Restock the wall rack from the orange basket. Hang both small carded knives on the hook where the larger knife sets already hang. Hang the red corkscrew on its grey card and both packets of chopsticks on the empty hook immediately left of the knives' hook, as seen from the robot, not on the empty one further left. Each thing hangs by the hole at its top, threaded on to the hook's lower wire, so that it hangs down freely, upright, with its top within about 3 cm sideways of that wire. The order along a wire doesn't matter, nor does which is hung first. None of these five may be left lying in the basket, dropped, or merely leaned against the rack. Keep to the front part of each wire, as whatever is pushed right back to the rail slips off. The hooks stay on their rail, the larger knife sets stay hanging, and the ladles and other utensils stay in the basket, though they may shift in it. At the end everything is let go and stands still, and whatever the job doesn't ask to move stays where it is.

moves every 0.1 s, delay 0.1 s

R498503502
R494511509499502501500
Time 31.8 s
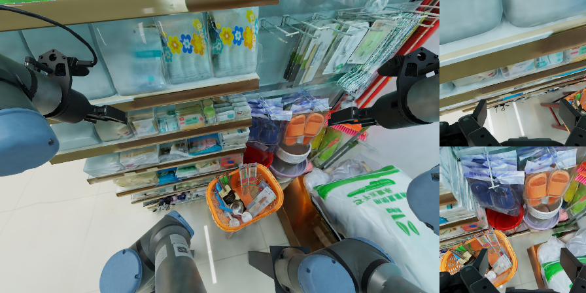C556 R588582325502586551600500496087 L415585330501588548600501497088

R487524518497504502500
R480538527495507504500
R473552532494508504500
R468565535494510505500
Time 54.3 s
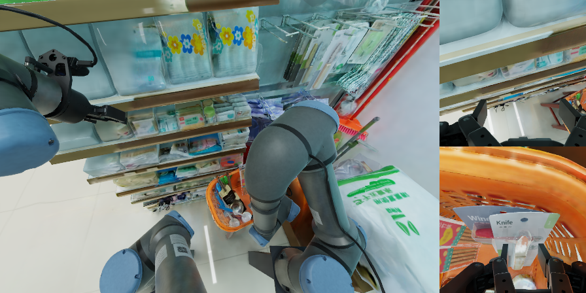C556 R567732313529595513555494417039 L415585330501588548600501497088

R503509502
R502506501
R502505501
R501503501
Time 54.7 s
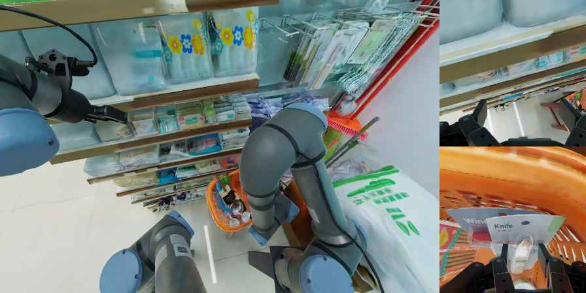C556 R568735313529595513555494417039 L415585330501588548600501497088

R501502501
R498501503500500499484
R496501505500500499484
R497500505500500500461
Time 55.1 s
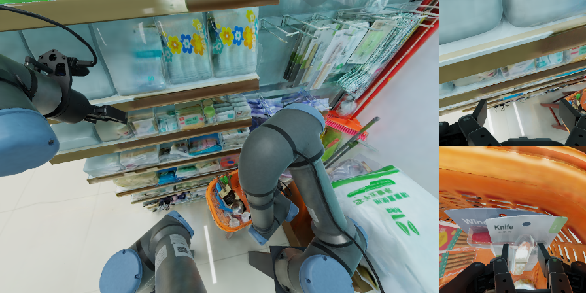C556 R568735314530595513555494417023 L415585330501588548600501497088

R498499503500500500476
R500500501500500500478
R499500500500500500480
R500500501500500501480
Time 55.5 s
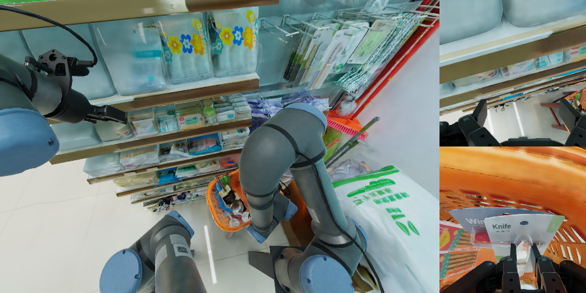C556 R567735314529595513555494417020 L415585330501588548600501497088

R500500500500500500480
hold
hold
hold
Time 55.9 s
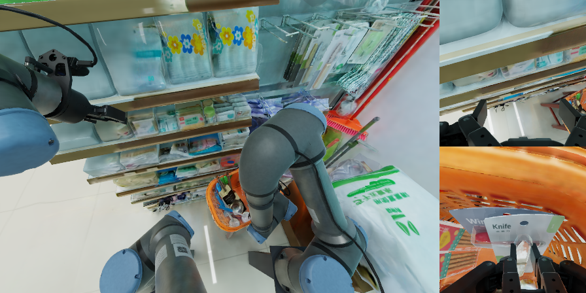C556 R567735314530595513555494417019 L415585330501588548600501497088

hold
R501494501
R501488501
R502483502
R502488501
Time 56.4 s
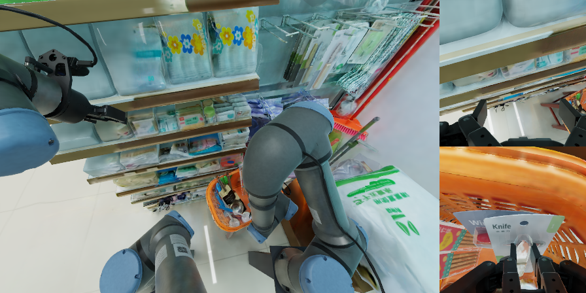C556 R568732315529595513555494417019 L415585330501588548600501497088

R503488501
R503487501
R503483502
R502487501
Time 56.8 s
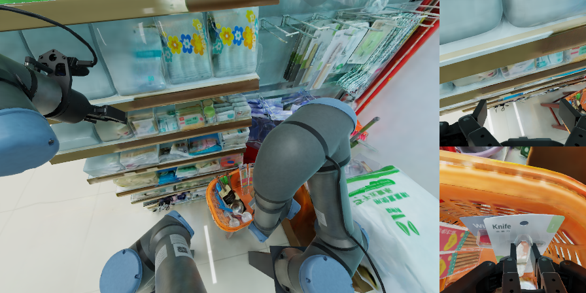C556 R568727315529595512555494417019 L415585330501588548600501497088

R501493500
hold
hold
hold
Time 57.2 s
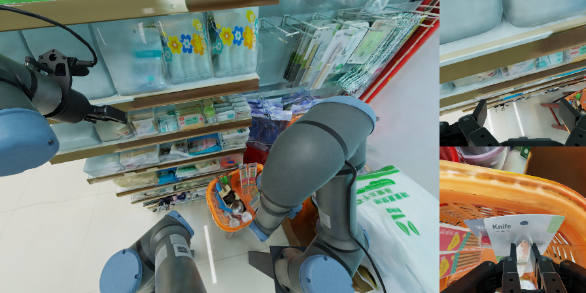C556 R569725315529595512555494417019 L415585330501588548600501497088

R499497503500499500490
R497490510501496501490
R493478520503492502490
R491464530504488502490
R490452537506484502490
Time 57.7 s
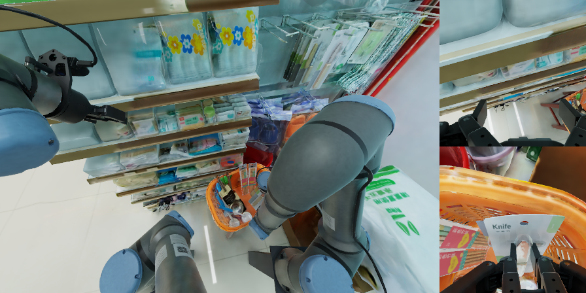C556 R567719321527595517562497422019 L415585330501588548600501497088

R492440541507482502490
R496431541508480501490
R500423539509480499490
R506419534510480497490
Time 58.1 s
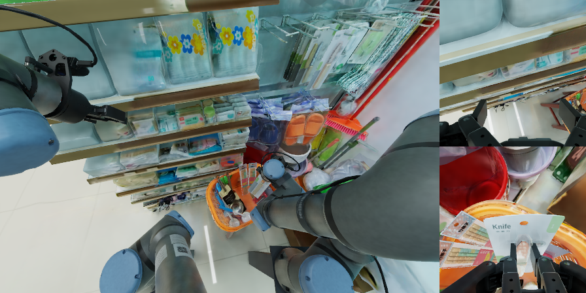C556 R565695336520593532579504439019 L415585330501588548600501497088

R510417528511481496490
R514419521510483496490
R516426514509485495490
R516438508508488495490
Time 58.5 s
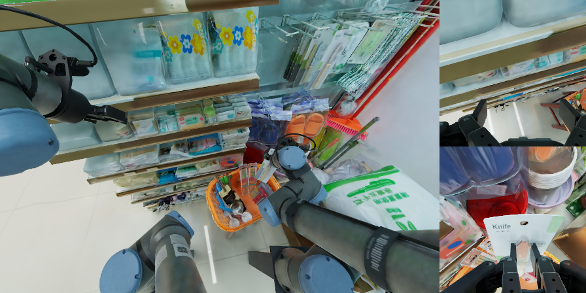C556 R569666344515587547591506459020 L415585330501588548600501497088

R514452504507490496490
R509470502504494498490
R505486501502497499490
R501497501
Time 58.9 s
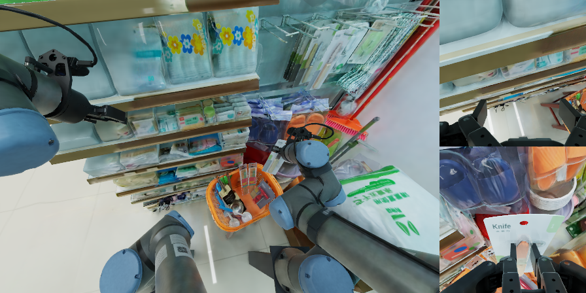C556 R573653345514583554595505468020 L415585330501588548600501497088

hold
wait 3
R500498502
R499489510499498501490
R499476522499496502490
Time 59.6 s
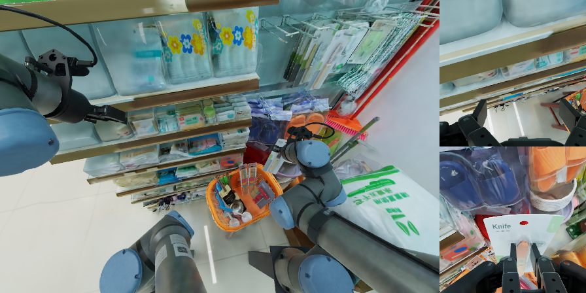C556 R573652346514583554595505469019 L415585330501588548600501497088

R501461535499492503490
R506449544500490503490
R513436551502488502490
R521425554504487502490
